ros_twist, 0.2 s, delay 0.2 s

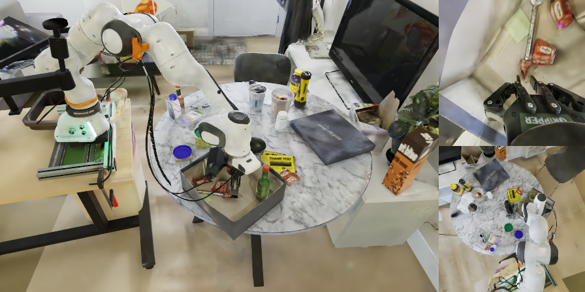R 523 -447 42, -3 -8 -100, 36 93 -8, 32. Camera 307 -1080 907, 17 71 -68, 97 -24 -1

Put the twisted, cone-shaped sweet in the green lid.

twist: {linear: {x: 0.001, y: -0.006, z: -0.034}, angular: {x: -0.01, y: -0.01, z: -0.20}}
gripper: {position: 0.032}
